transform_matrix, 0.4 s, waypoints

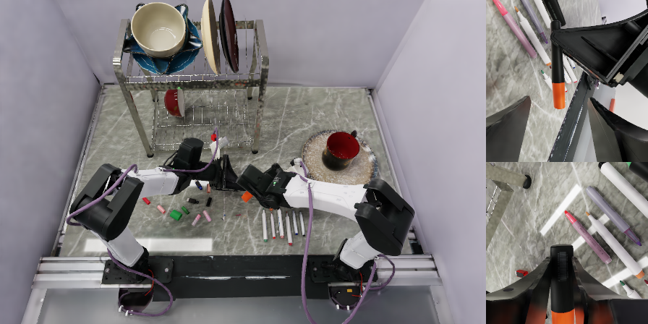R 263 -76 86, 72 -18 -67, -61 -62 -49, 24. L 237 8 100, 8 -93 -35, -36 -36 86, 66. Camera -172 20 956, 50 -3 -87, -1 -100 2
right matrix: 0.329 -0.610 0.721 0.263 -0.760 -0.624 -0.181 -0.076 0.561 -0.488 -0.669 0.086; gripper: 0.024
left matrix: 0.930 -0.359 0.075 0.237 -0.062 -0.357 -0.932 0.008 0.361 0.862 -0.355 0.100; gripper: 0.066

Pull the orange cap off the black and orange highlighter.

right gripper: 0.000
left matrix: 0.941 -0.327 0.084 0.215 -0.053 -0.389 -0.920 -0.018 0.333 0.861 -0.384 0.076
